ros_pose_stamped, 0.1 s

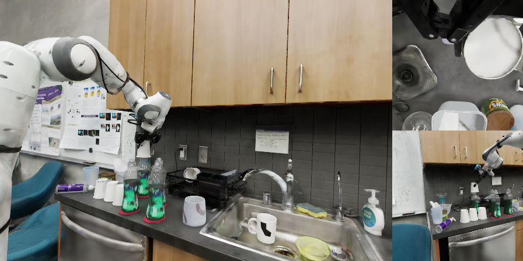R 682 138 401, 28 58 -77, -88 47 2, 62. Camera -163 -563 499, 91 41 0, 41 -91 4
pose: {position: {x: 0.6815, y: 0.1382, z: 0.4007}, orientation: {x: -0.482, y: 0.807, z: 0.185, w: 0.286}}
gripper: {position: 0.0625}

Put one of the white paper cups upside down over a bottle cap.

pose: {position: {x: 0.6882, y: 0.1401, z: 0.3796}, orientation: {x: -0.486, y: 0.801, z: 0.182, w: 0.298}}
